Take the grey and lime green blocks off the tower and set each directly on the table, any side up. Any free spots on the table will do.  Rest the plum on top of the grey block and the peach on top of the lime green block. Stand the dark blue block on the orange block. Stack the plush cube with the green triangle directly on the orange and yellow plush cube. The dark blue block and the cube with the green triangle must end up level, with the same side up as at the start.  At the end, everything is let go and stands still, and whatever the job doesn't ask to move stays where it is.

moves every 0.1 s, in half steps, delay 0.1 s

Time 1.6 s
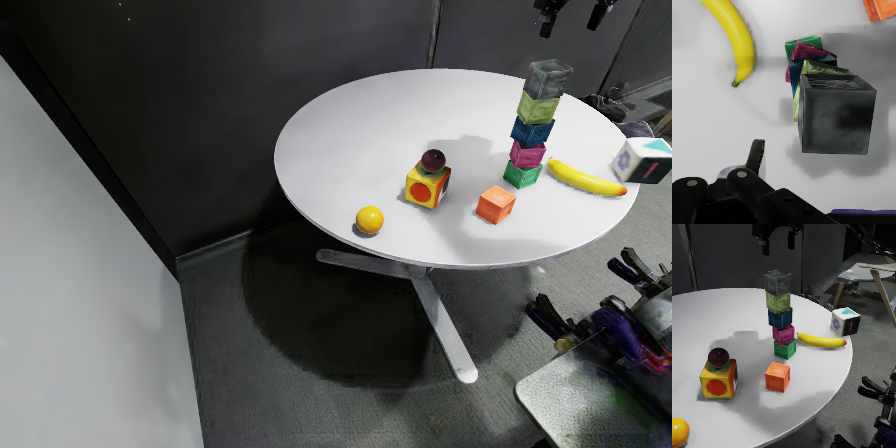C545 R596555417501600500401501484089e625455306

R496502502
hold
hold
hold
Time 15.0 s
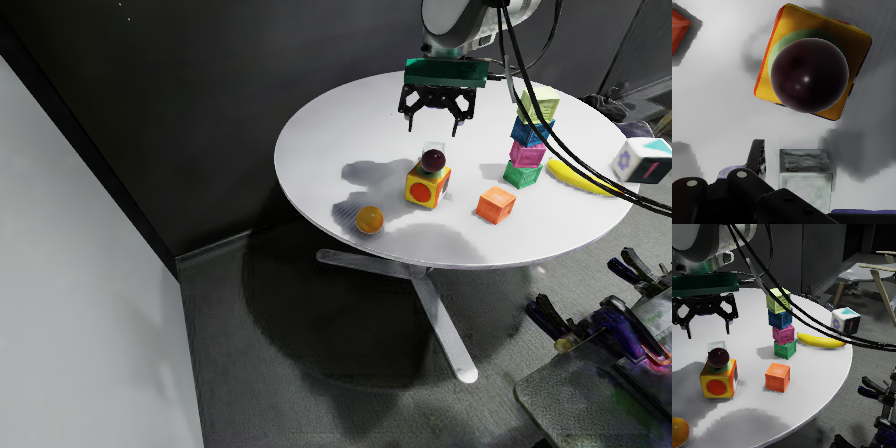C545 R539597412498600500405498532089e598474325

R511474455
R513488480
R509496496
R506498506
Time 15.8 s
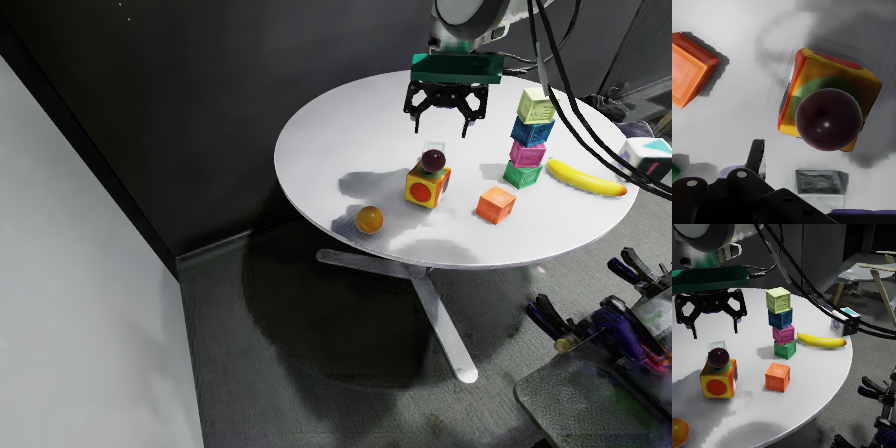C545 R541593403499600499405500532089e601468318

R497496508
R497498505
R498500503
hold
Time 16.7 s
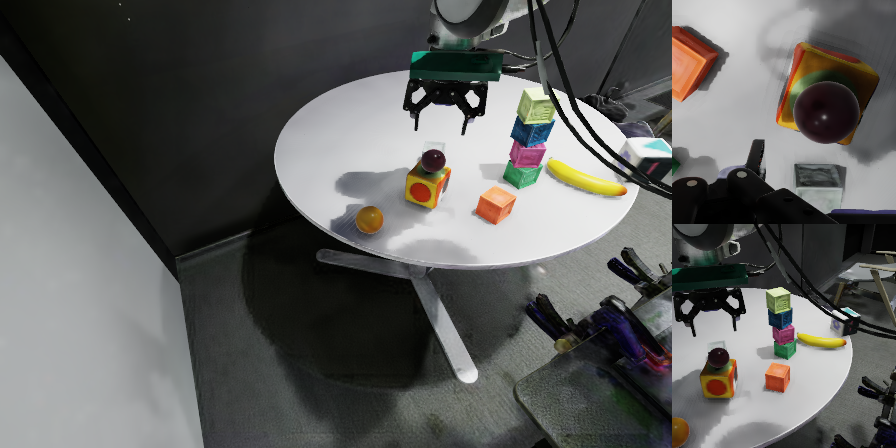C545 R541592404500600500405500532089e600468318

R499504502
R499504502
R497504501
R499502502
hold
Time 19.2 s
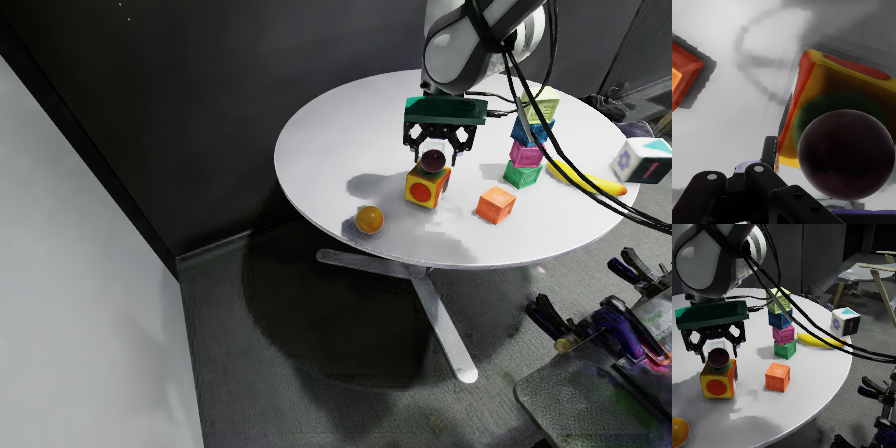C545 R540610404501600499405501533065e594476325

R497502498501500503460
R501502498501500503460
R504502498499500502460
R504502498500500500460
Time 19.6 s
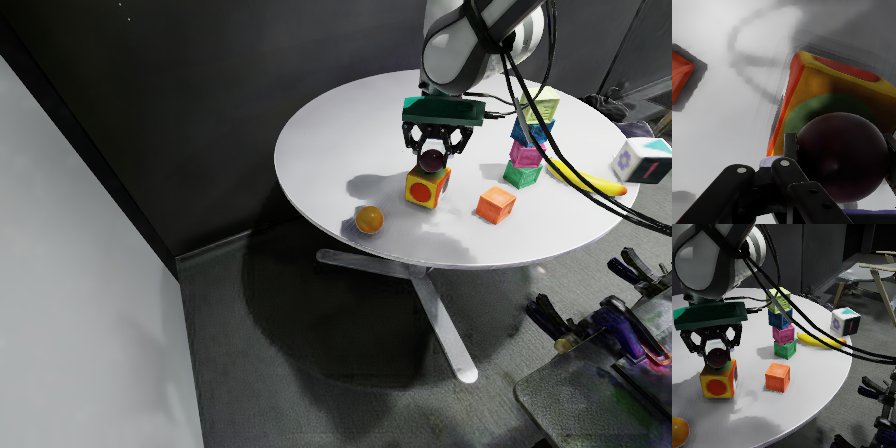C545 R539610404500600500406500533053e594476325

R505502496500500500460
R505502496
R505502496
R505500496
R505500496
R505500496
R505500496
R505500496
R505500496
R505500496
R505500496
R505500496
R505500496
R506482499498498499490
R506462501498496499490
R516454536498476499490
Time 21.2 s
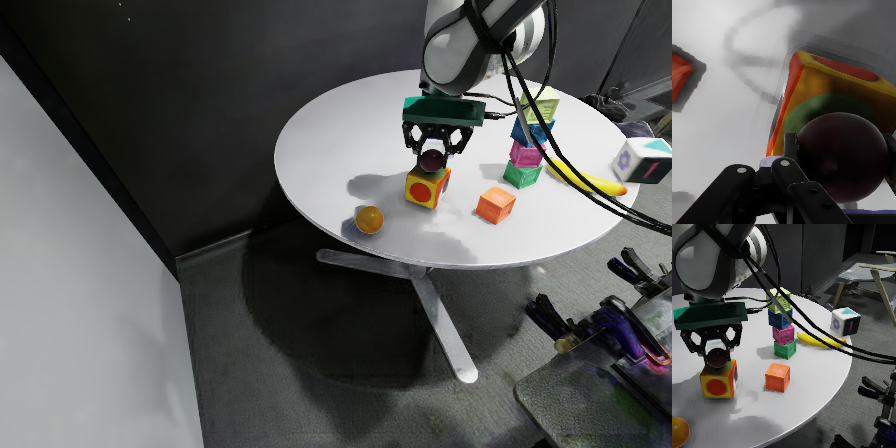C545 R539610404500600500406500533053e595476325

R525448570498456499490
R534456601499432497490
R537468622499416497490
R534492630499406494490
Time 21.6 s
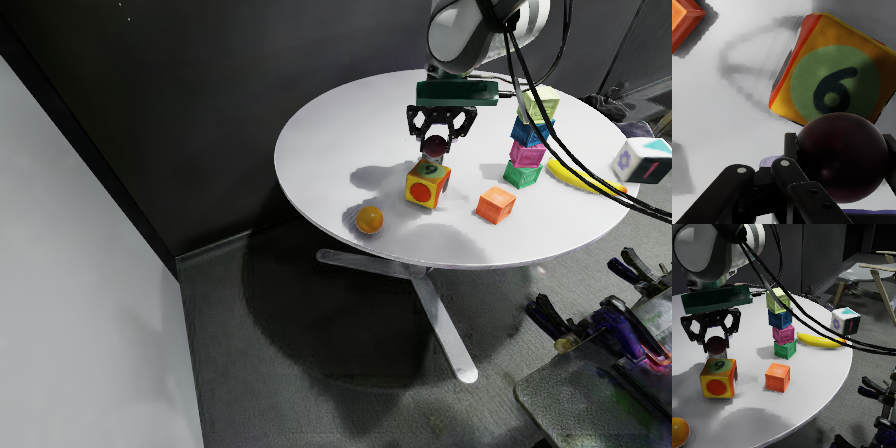C545 R543604415498600501400498507053e598477329

R529512631499402494490
R520536619499414494490
R513552607499426494490
R505558576499450494490
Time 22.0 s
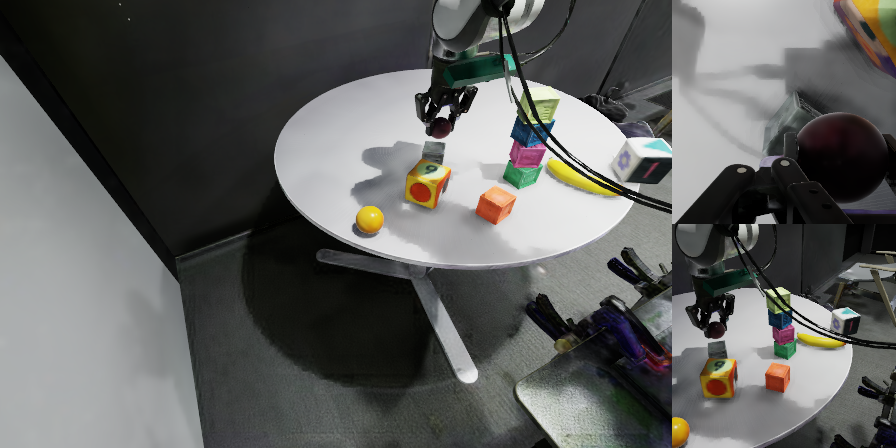C545 R548606429498600500405498469053e601484337

R498554548499466494490
R495534527499480494490
R494512517499486494490
R495496516501490494490
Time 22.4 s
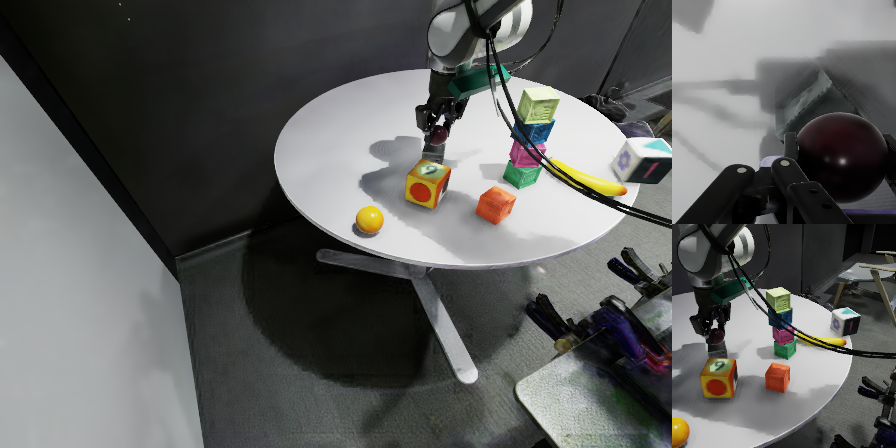C545 R549615435498600499411498455053e601492343

R500490514501492494490
R504490512501494494490
R505492510500494493490
R505494508499494494490
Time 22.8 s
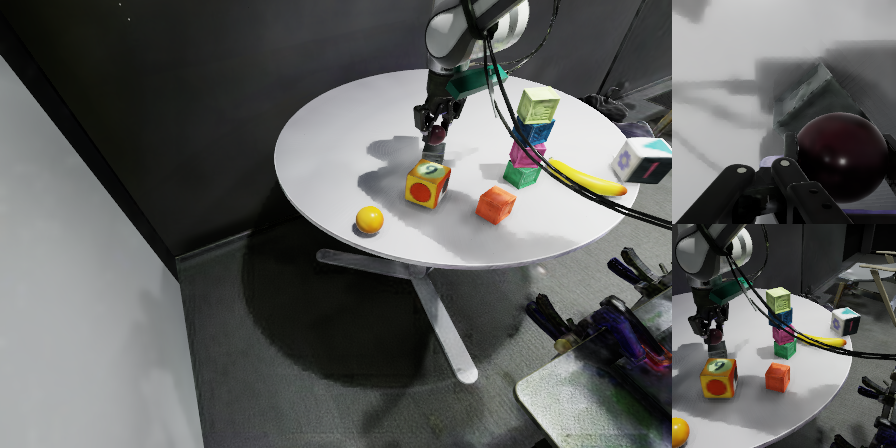C545 R548614437499600500412499453053e601493343

R501498506
hold
hold
hold
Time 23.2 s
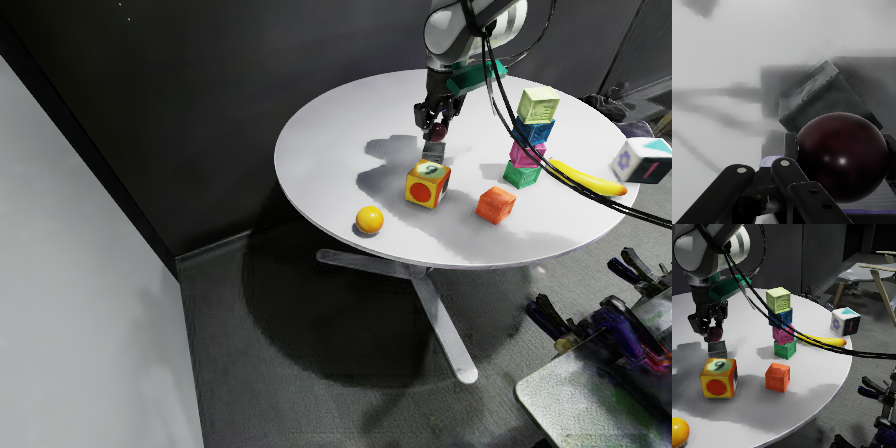C545 R549613437500600499413500451053e601494344

hold
hold
hold
hold
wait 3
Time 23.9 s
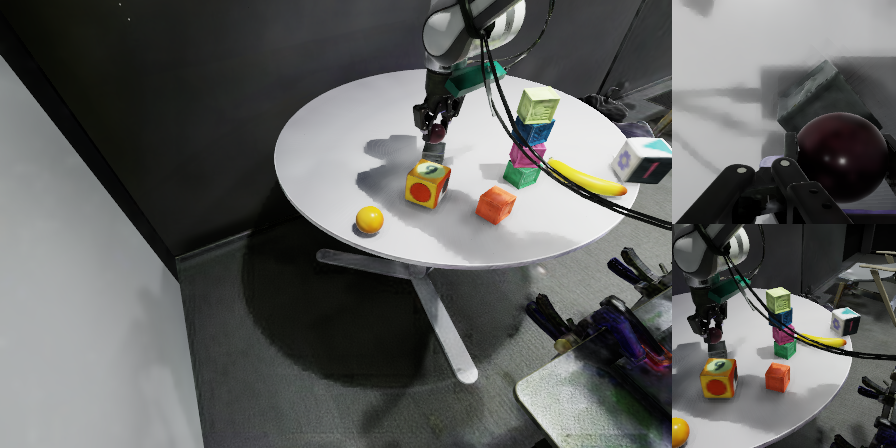C545 R548614437500600499413500451053e600495344

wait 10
R499504497
R499510497
R499510497
R501516498
R501522498
R501522498
R498526499
R497528501
R496524502
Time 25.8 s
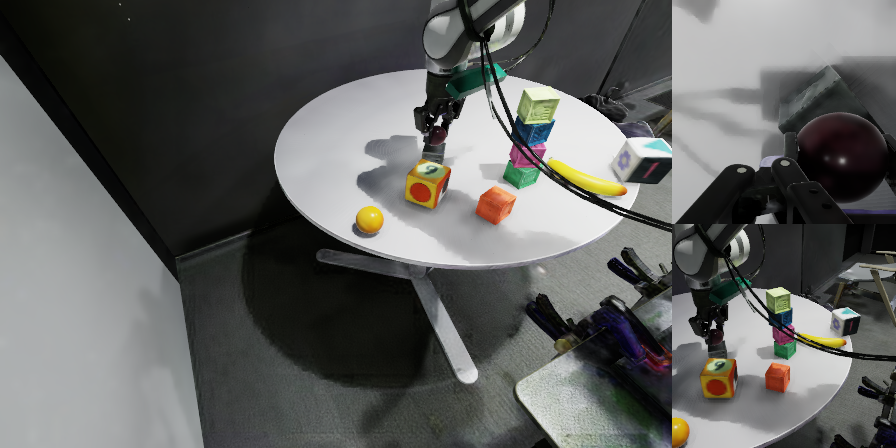C545 R549616437501600499413500451053e600495344

R497526505
R496528507
R496526507
R495524508
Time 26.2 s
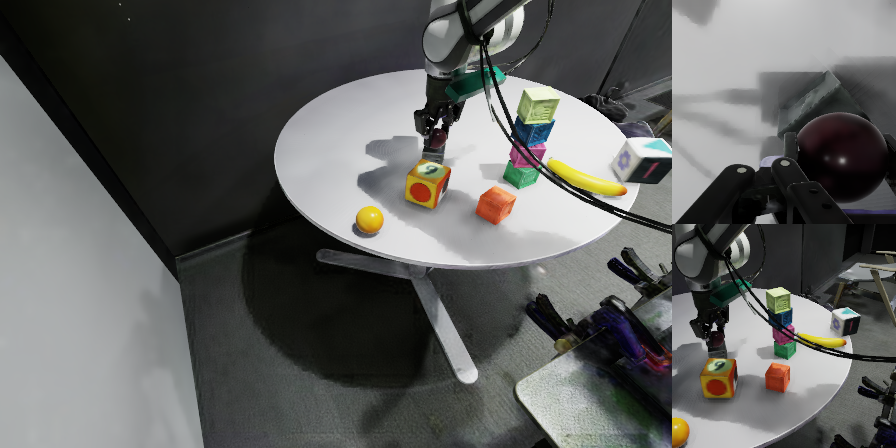C545 R549617436501600498413500451053e600495344

R495524508
R495524508
R495524508
R495524508
R500500500500500500490
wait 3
R500500500500500500536
R500500500500500500536
R500500500500500500536
R500500500500500500528
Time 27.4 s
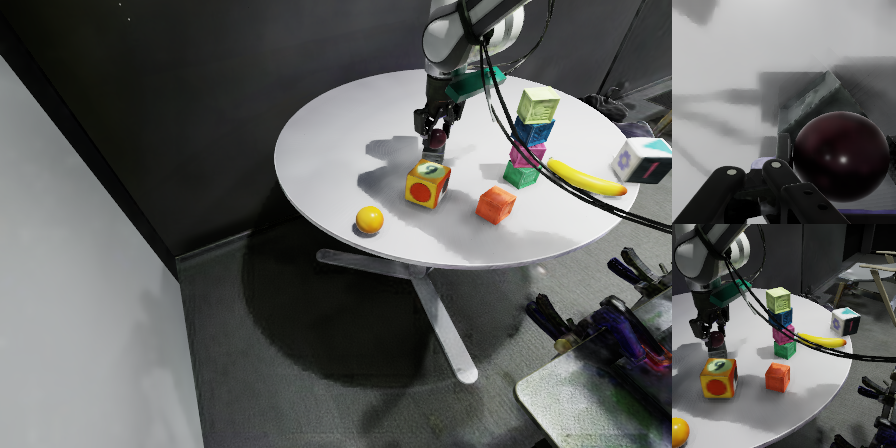C545 R549617436501600498413500451066e600495344

R500500500500500500518
R500500500500500500508
hold
hold
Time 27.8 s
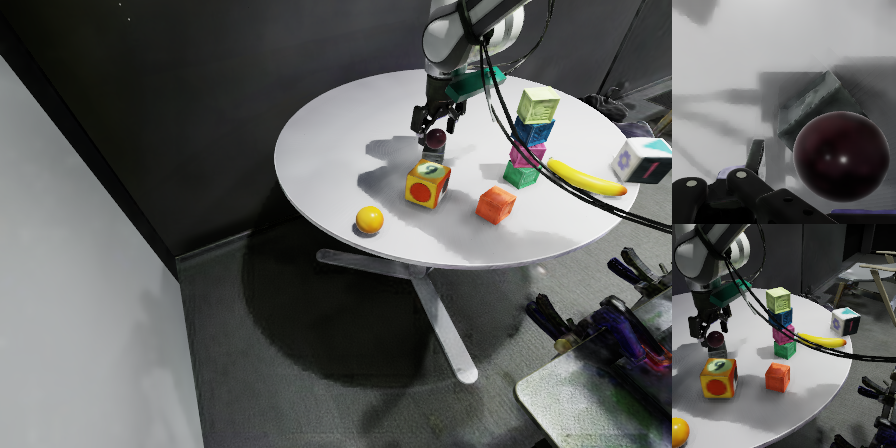C545 R549617436501600498413500451089e600495344

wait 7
R500480500
R500458500
R504414498500504500500
R509376494500508500500
R529346483500518500500
R551334471500528500500
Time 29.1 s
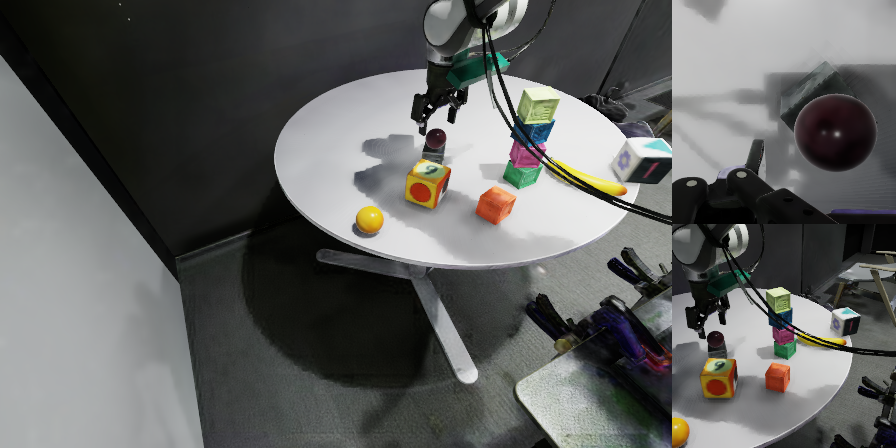C545 R549604438501600499412501453089e602489341

R580342451499538502500
R600356435498544503500
R620376421498548503500
R629390413497550505500
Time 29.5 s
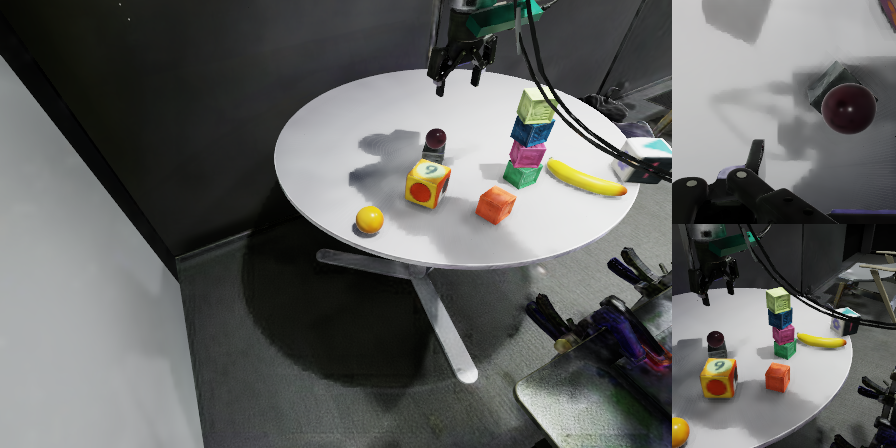C545 R562582435502600501405502470089e608475331

R636410406497548505500
R639424403497546505500
R629450406497538505500
R614470411499532506500
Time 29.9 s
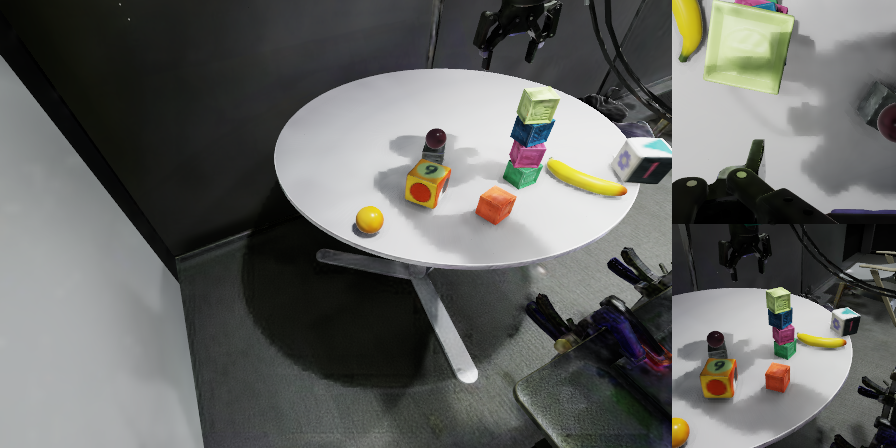C545 R580571427502600500401502489089e616464321

R579498429500524504500
R549518448501518506500
R517518468503512507500
R501512484504508505500
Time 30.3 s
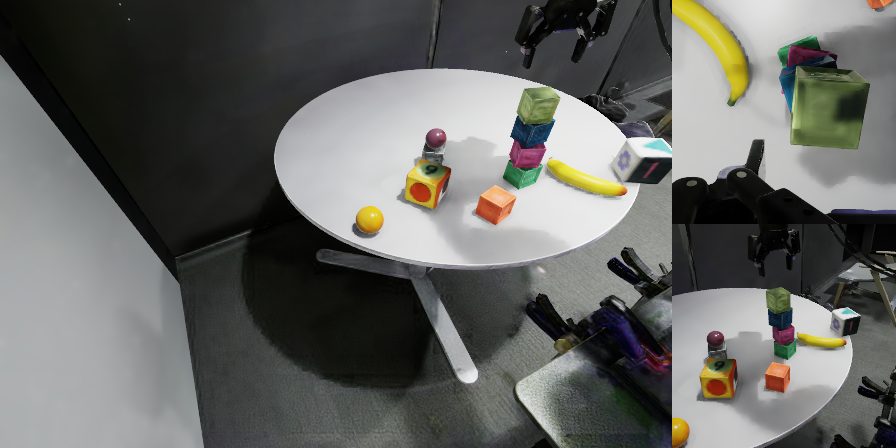C545 R595570417503600498400503500089e622458312

R493502493504506505500
R492494497504504505500
R491492499504504505500
R491492499504504505500
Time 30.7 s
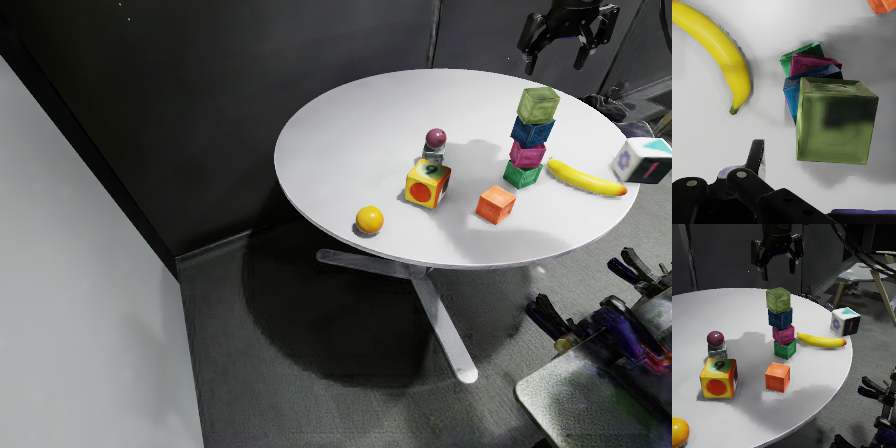C545 R595572417502600498400502501089e622458311

R492492497504504505500
R493494496
R496498495
hold
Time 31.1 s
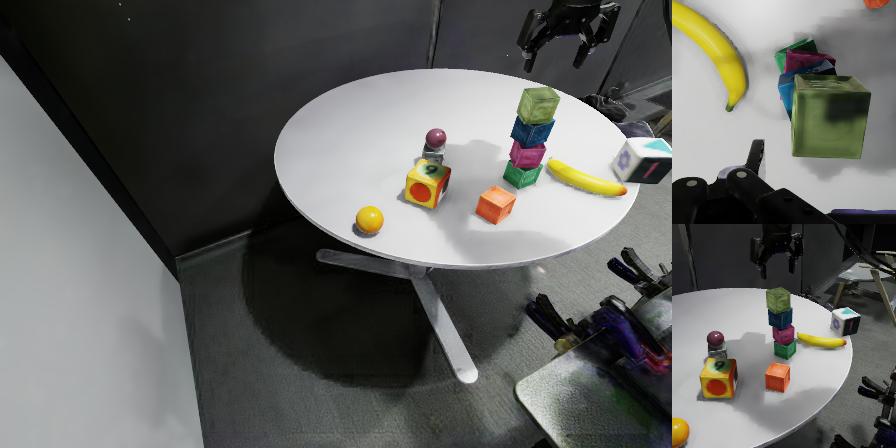C545 R594571416500600500400500502089e623457310

hold
hold
hold
hold
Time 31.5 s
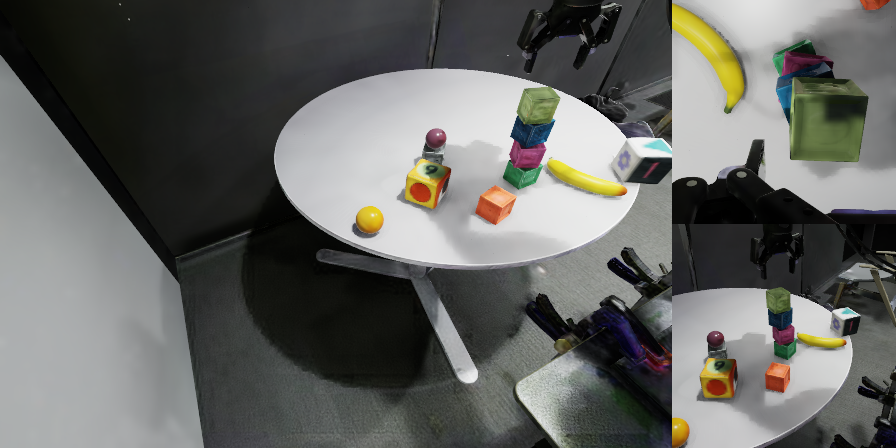C545 R594571416500600500400500503089e623457310

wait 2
R498518503
R500538504500504500500
R500560504
R499580506498506499500
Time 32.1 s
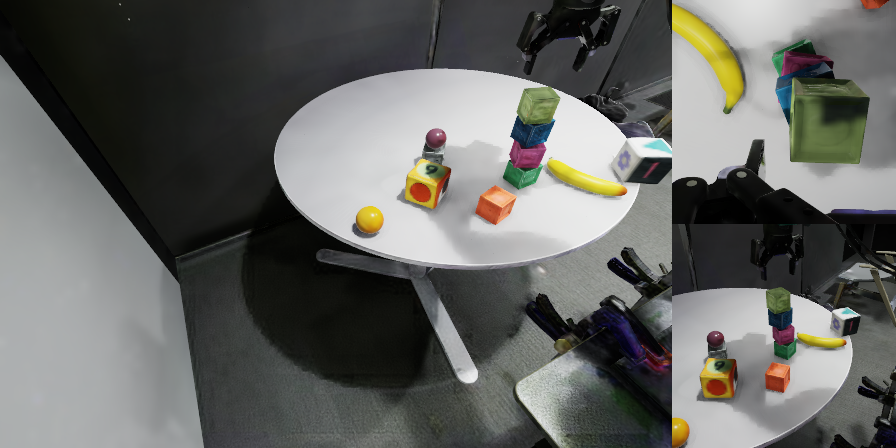C545 R594573416500600501400500504089e622458311

R499582506
R497576508
R497560508
R497546508
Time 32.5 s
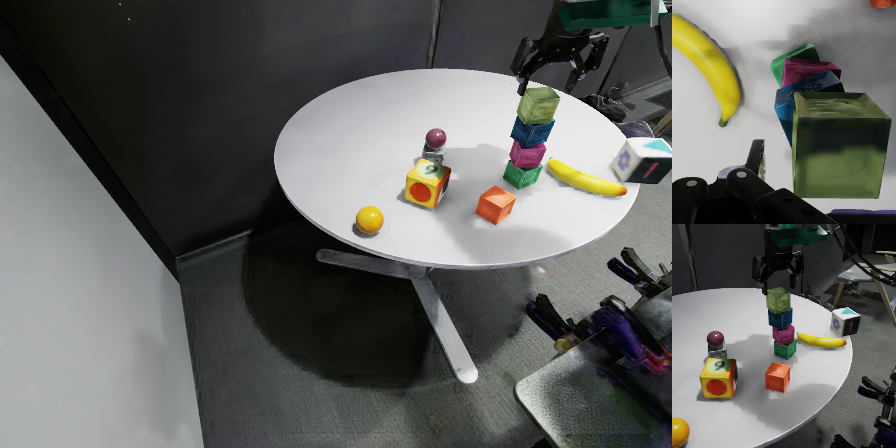C545 R594583416500600500400500505089e621459314

R497528508
R499516506
R499508506
R499506506
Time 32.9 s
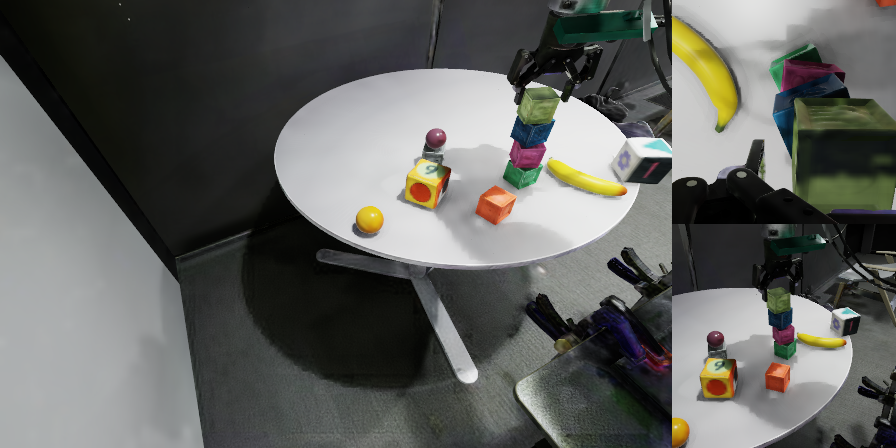C545 R594587416500600500400500505089e620461317

R499506506500500500460
R499506506500500500460
R500506504500500500460
R500506504498500499460
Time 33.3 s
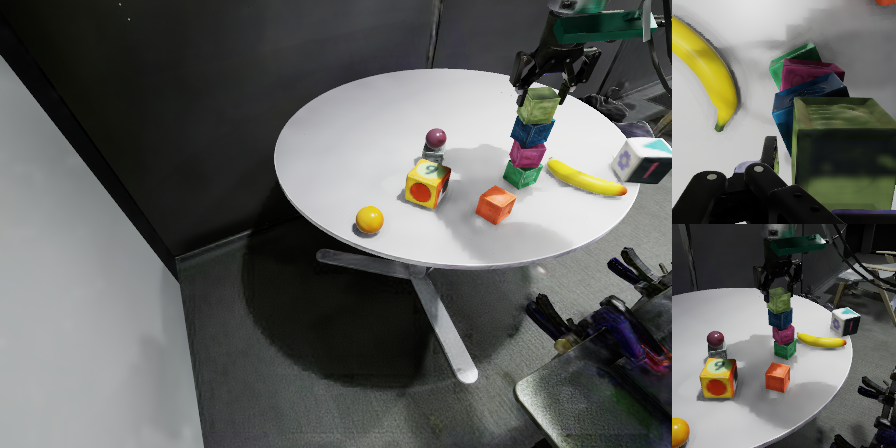C545 R594587416500600500400500506070e620461317

R500504504498500499460
R500502504500500500460
R500502504498500499460
R501504503498500499460
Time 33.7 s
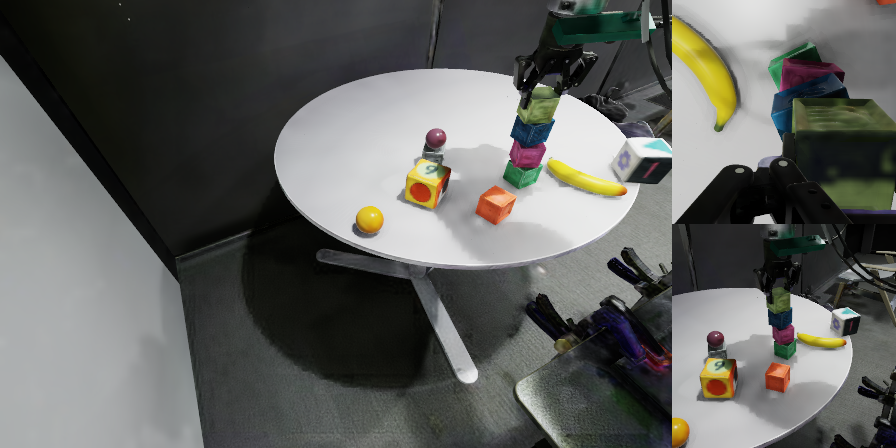C545 R594587416500600500400500506055e620461317

R501504503
hold
R502504497
R502504497
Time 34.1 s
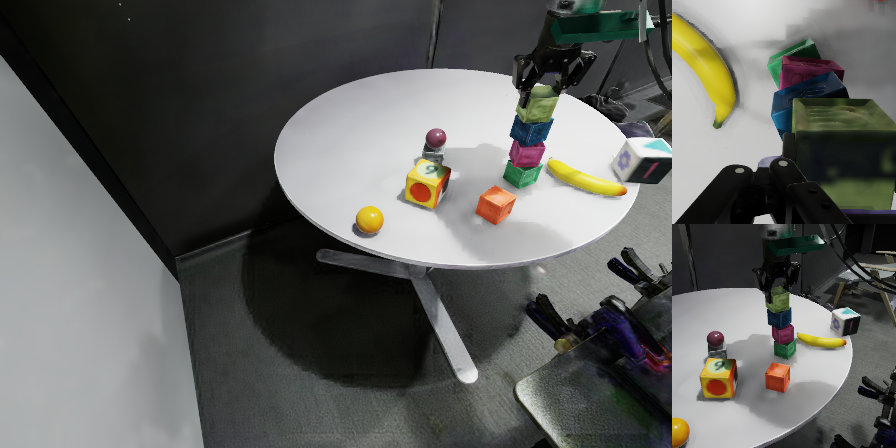C545 R594587417500600500400500506055e620461318

R502504497
R502504497
R502504497
R501504498
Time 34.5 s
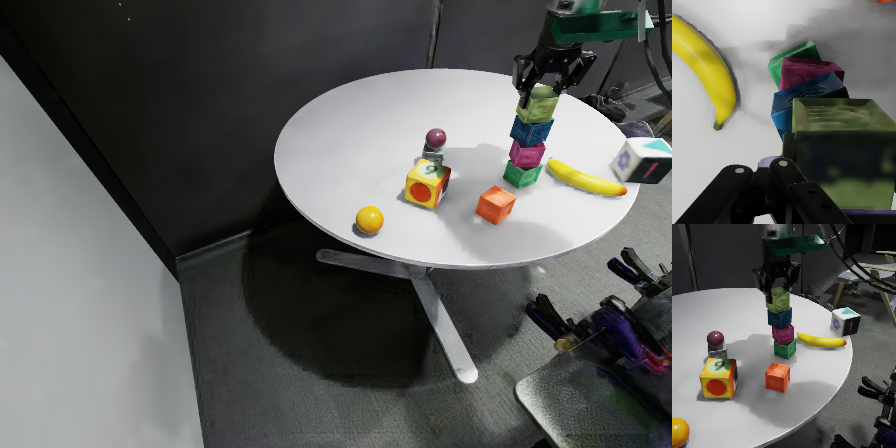C545 R594587417500600500400500506054e620461318

R501504498
hold
R501504498
R501504498
R499482497
R500462496
R476438478500496500490
R451418458500494500490
R415406425502488501490
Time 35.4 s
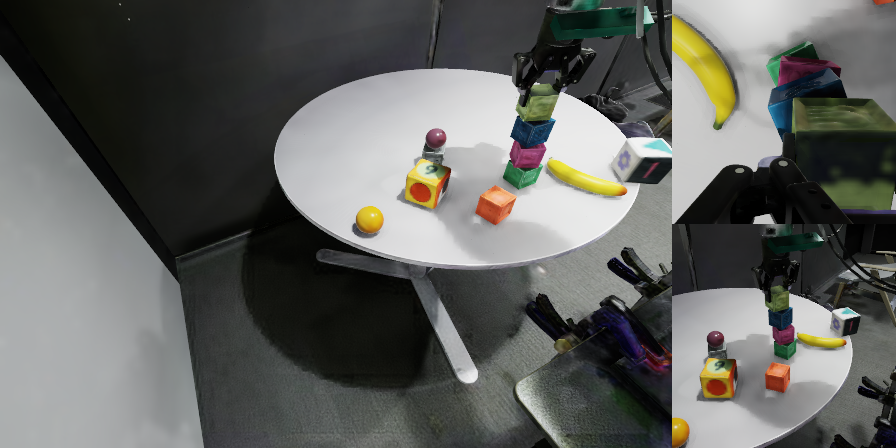C545 R591584416500600498400500505054e620460316

R388404400503484499490
R375420379503482499490
R375440368504478498490
R383474366504476498490
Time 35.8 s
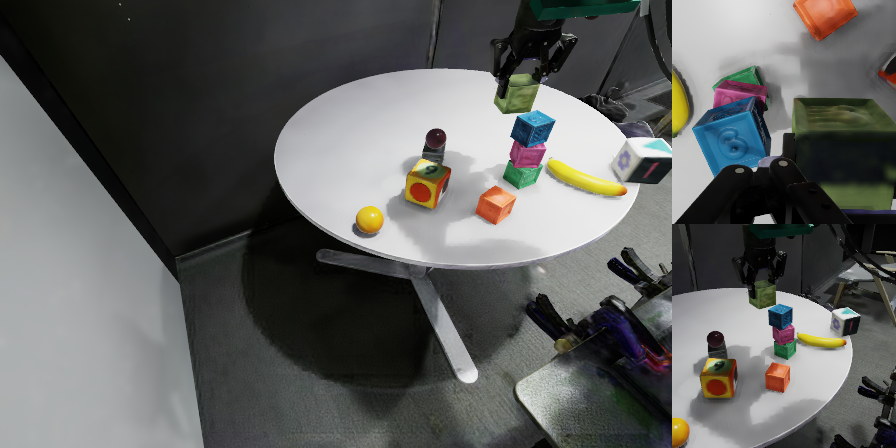C545 R573575406498600498400498498054e619457309

R390502370503474495490
R402540382505474496490
R408568398507474497490
R424602417508474498490
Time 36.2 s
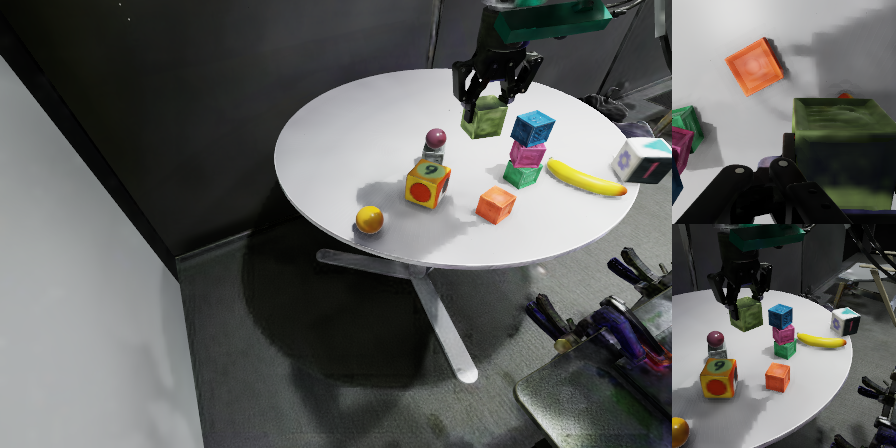C545 R551579385499600497401499483054e615457305

R435628434507474500490
R452646456506476499490
R464654471506478499490
R476644485506482499490
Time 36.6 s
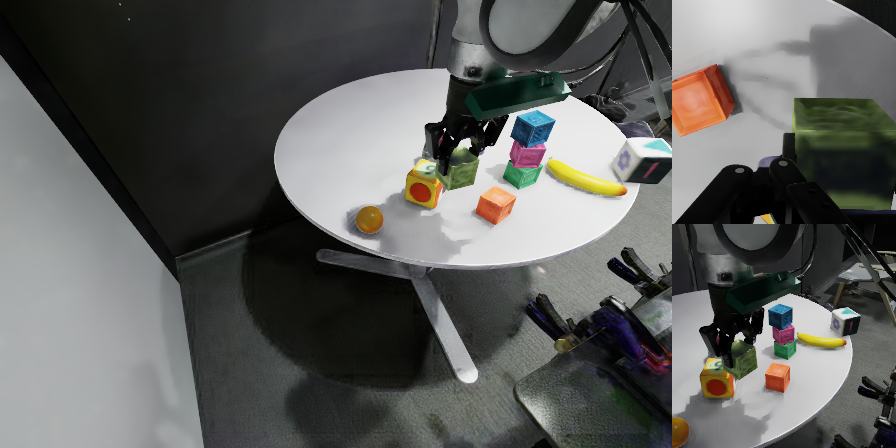C545 R542600375500600497404499471054e607461311

R484632492504486500490
R490606501506490501490
R490586508507492500490
R492558514507492500490
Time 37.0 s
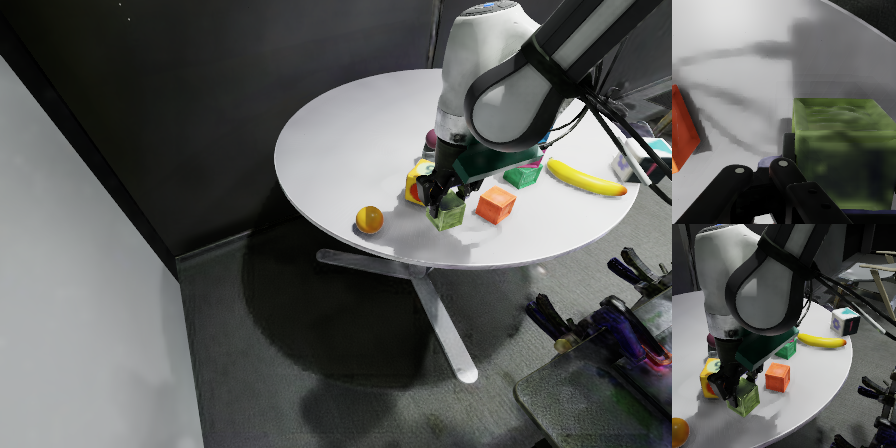C545 R541621372500600496406499467054e600470321

R493538515507494500490
R493520515507496500490
R496508514509496501490
R497502512510496499490
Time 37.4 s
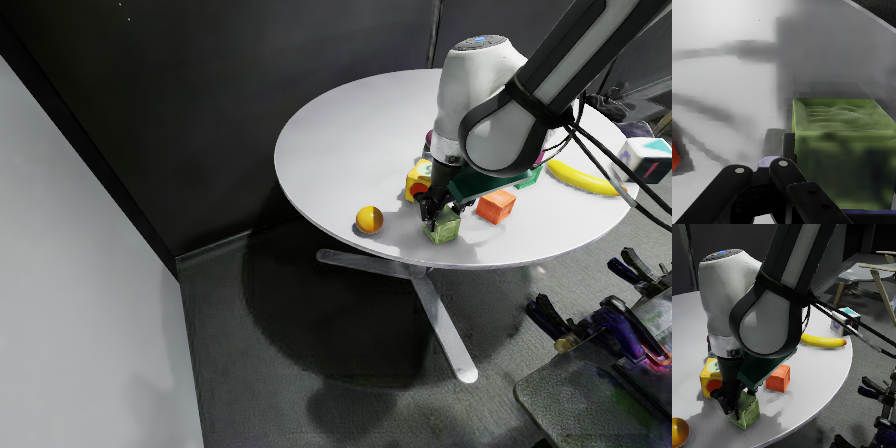C545 R540627372500600496406498466055e597474324

R499506513508496498490
R499506513507496500490
R499506513507496500490
R499506513507496500490
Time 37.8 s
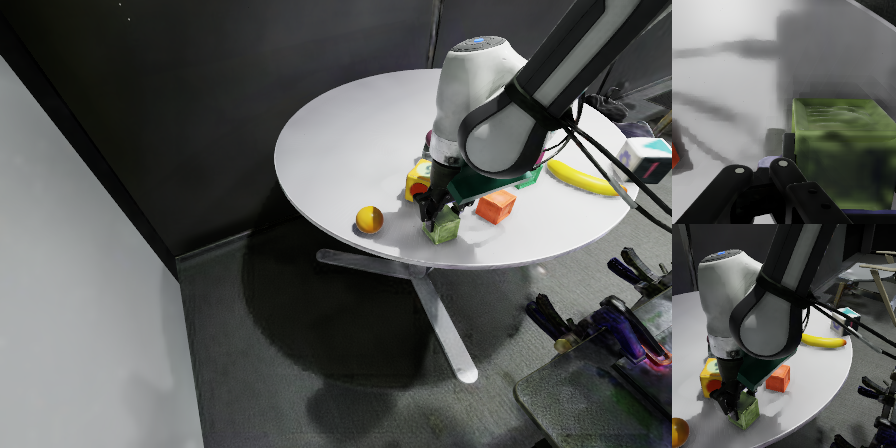C545 R540627372500600496406499466054e596474324

R499506513507496500490
R499506513507496500490
R499506513507496500490
R499506513507496500490
R499506513507496500490
R499506513507496500534
R499506513507496500534
R499506513507496500534
R500502512507496500526
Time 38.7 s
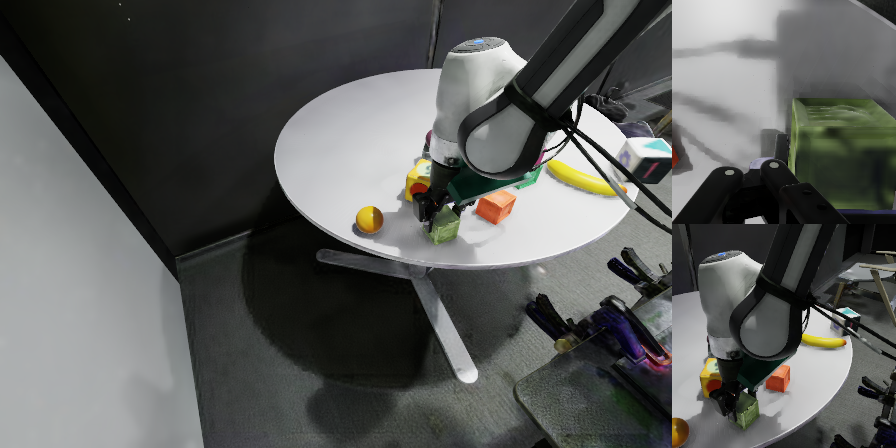C545 R540628373500600497406499466072e596475325

R499474506506496499517
R498448503504498500507
R489410503
R486380500
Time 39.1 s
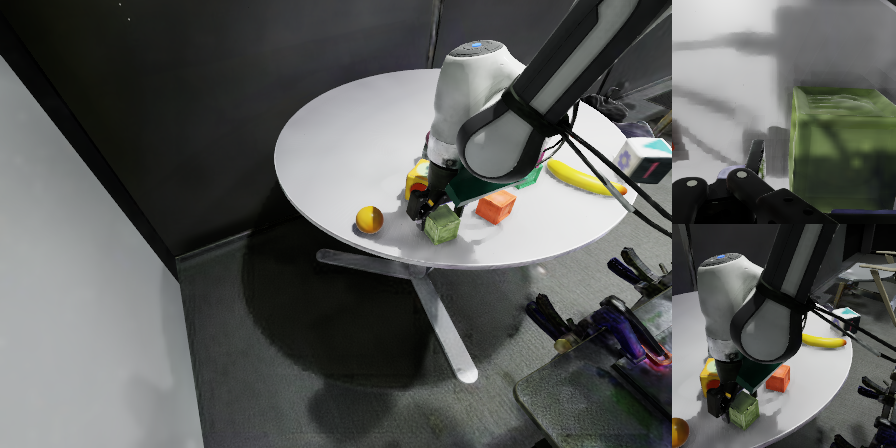C545 R538627375499600500407499464089e596474323

R450372497
R415378496
R378410495
R356444497494502499500
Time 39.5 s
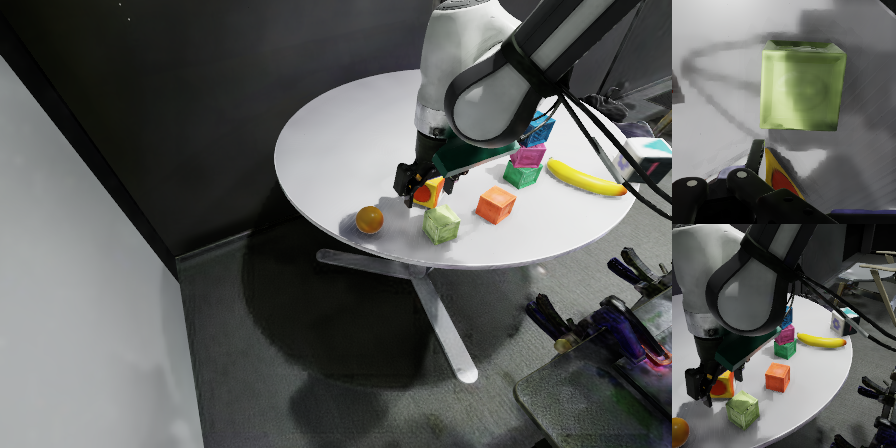C545 R527611378499600502407500464089e596471319

R361480500494502499500
R371508507492502497500
R400528509492502497500
R425534510492502497500
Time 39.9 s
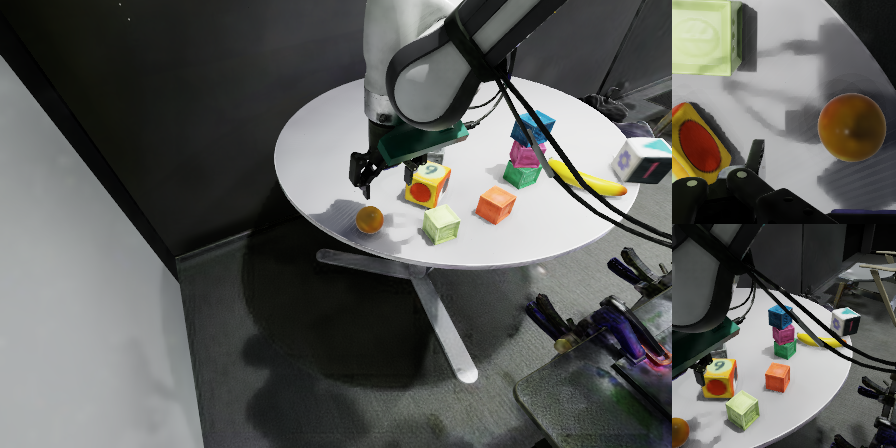C545 R508608378499600502407500464089e589476320

R458522507495502497500
R481508504
R494494501
R501488498
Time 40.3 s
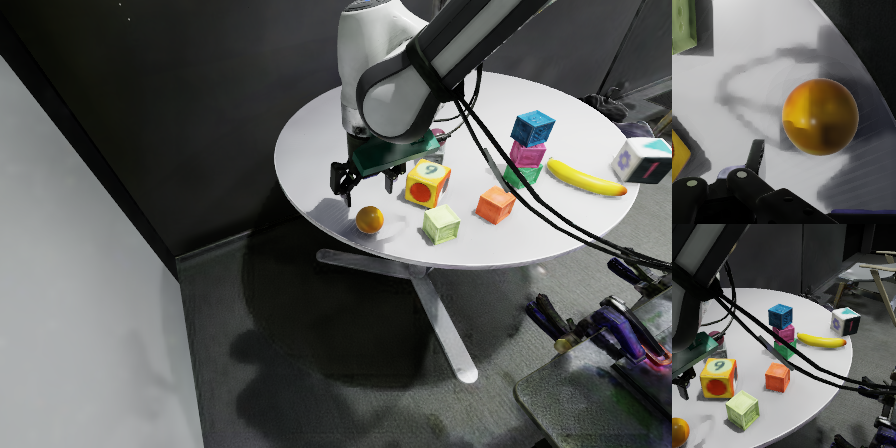C545 R502613380499600501407499464089e585482322

R503486495
R504488493
R504492493
R503494492
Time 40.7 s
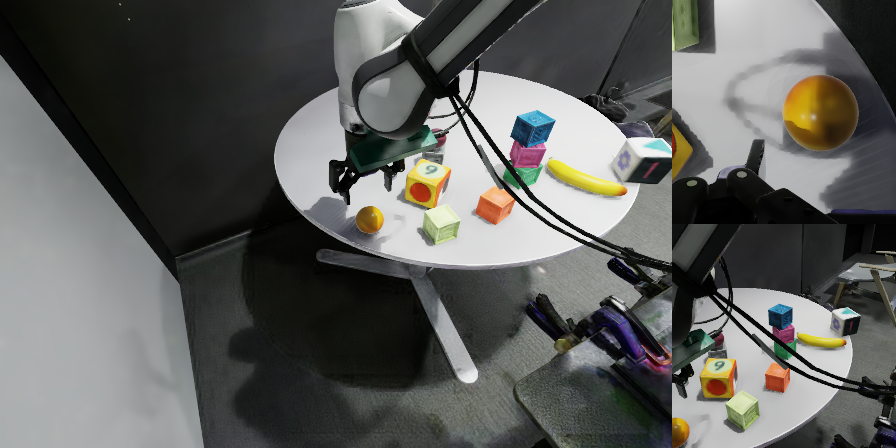C545 R502612380501600500407501464089e584482323

R503494492
R501494494
R503494495
R504494498
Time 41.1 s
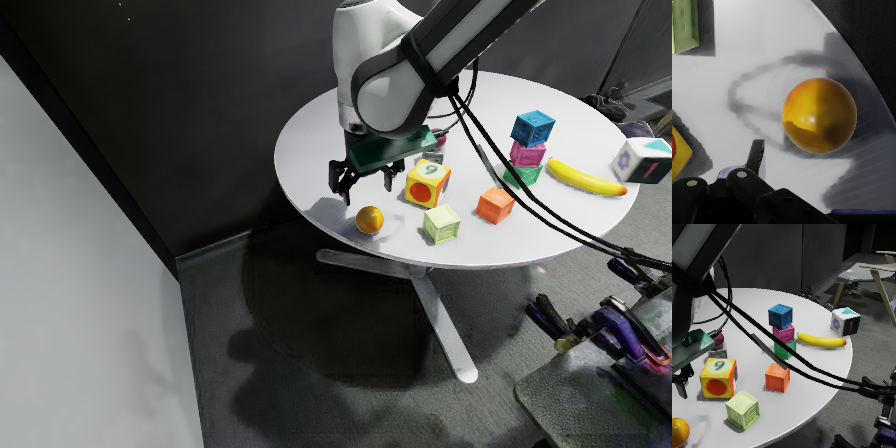C545 R502611380501600500407501464089e584482323

R504496498
R505498496
R505500496
R505502496
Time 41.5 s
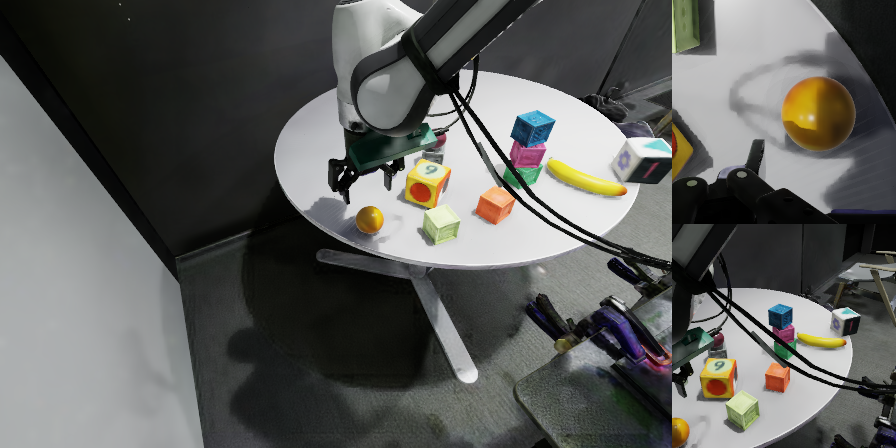C545 R502611379501600500407501464089e585482322

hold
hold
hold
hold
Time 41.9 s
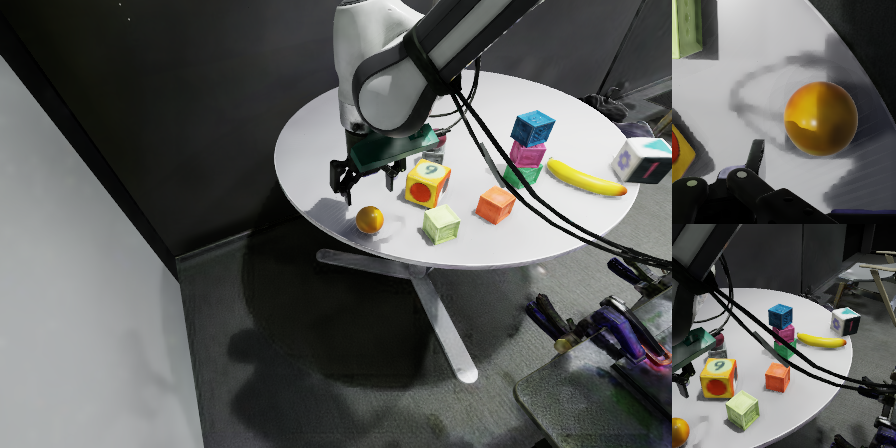C545 R503611379501600500407501464089e585482322

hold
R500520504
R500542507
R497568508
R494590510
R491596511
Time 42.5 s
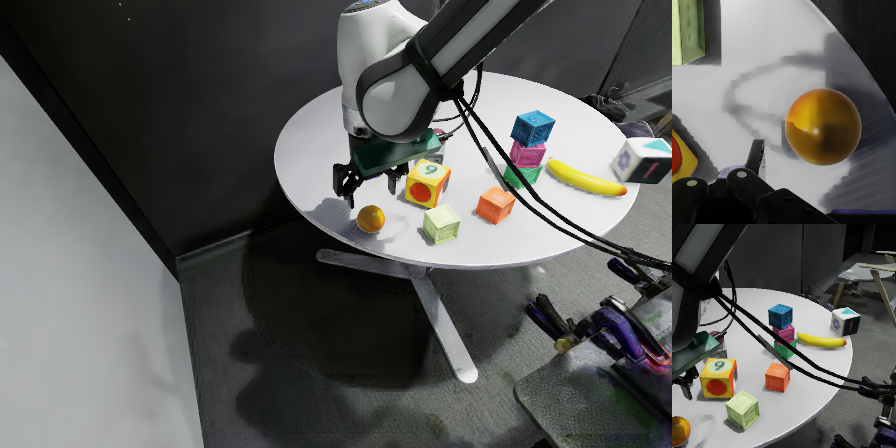C545 R504616378501600499406501465089e584483323

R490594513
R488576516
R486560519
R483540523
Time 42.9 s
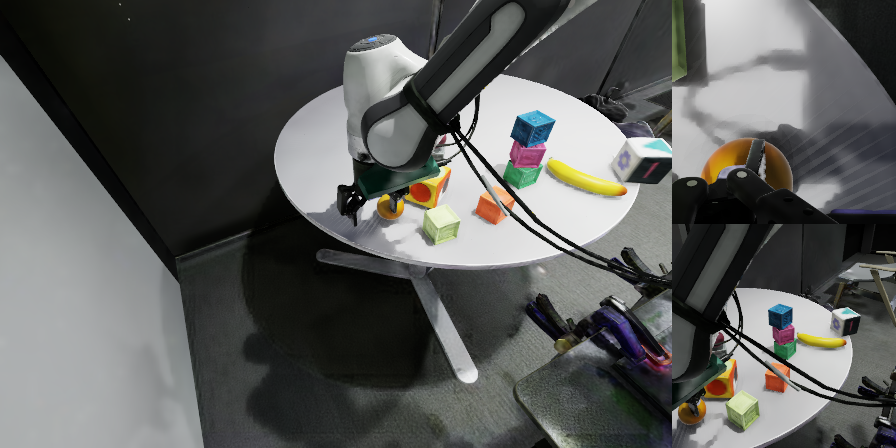C545 R505626377501600498406500465089e582488326

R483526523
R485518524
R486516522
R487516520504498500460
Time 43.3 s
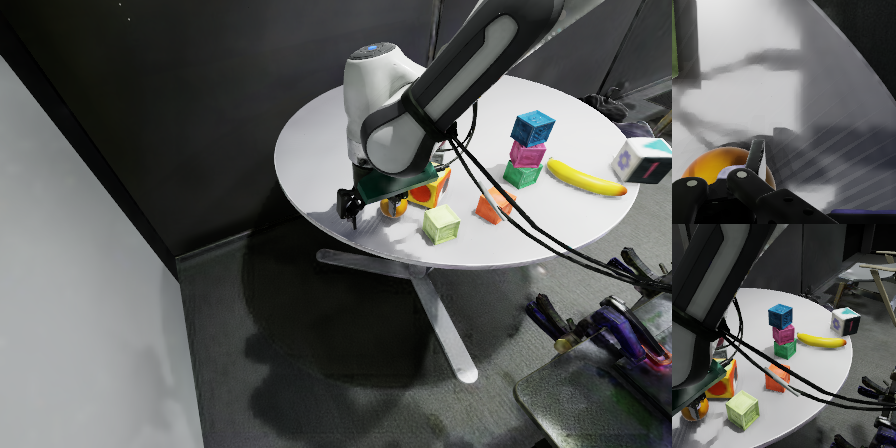C545 R504627377500600498406499465089e581490327

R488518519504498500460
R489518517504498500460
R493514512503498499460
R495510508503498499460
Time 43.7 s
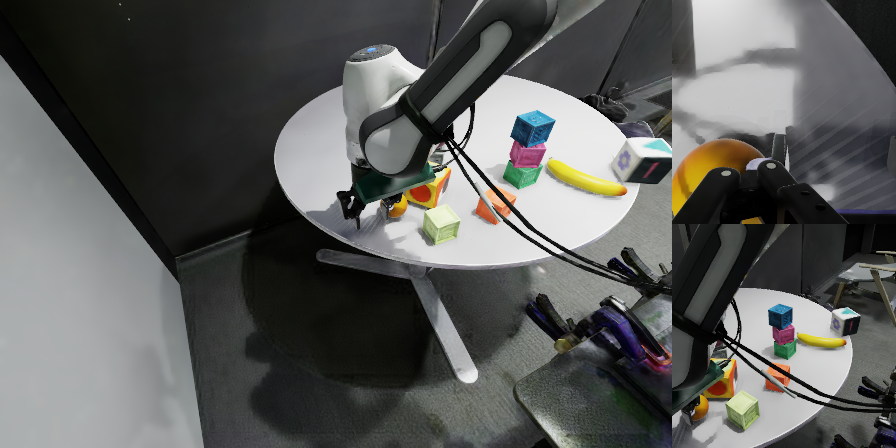C545 R503629380500600499406499465055e580491327

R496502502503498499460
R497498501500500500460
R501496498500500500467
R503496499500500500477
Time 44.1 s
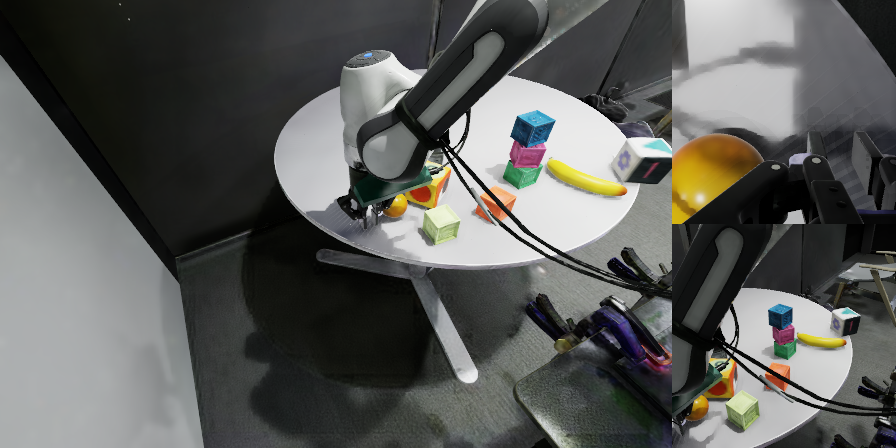C545 R502630380500600500407500464019e580493327

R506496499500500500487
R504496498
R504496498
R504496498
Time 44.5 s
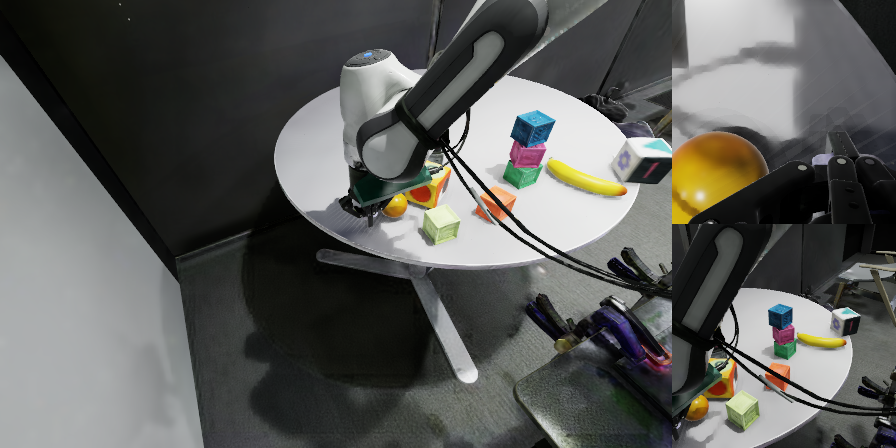C545 R502630380500600500407500464001e580493327

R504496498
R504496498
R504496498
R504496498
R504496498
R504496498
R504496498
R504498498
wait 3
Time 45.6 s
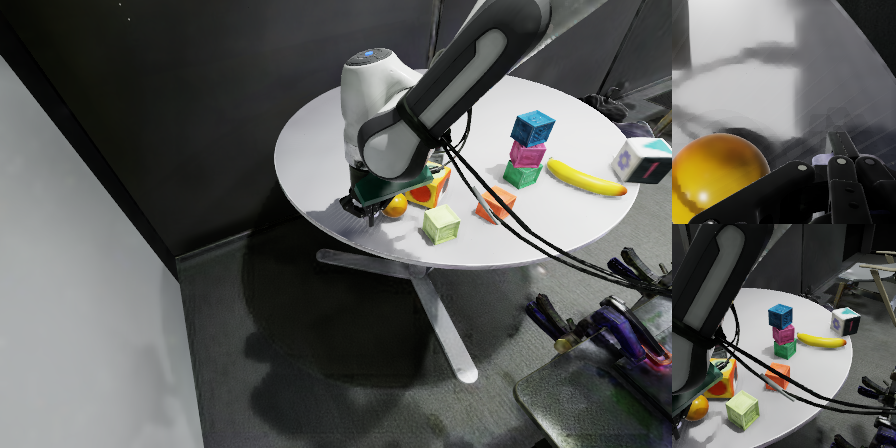C545 R503630380500600500407500464001e580492327

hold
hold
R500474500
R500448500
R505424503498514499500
